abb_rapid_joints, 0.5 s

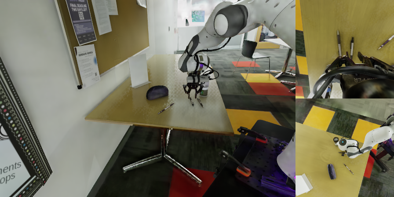R joints -18 56 -15 -84 19 139 7, 606 -351 43, -1 1 -100, 75 66 0, 44. Camera 82 571 563, 66 -61 -45, -70 -71 -6
MoveAbsJ [-17.8,56.4,-15.0,-84.4,19.2,138.9,6.6], vmax, fine, tool0;
g_MoveTo 44.4;

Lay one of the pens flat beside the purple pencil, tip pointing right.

MoveAbsJ [-18.5,60.9,-14.4,-80.6,19.4,141.0,6.5], vmax, fine, tool0;
g_MoveTo 44.2;
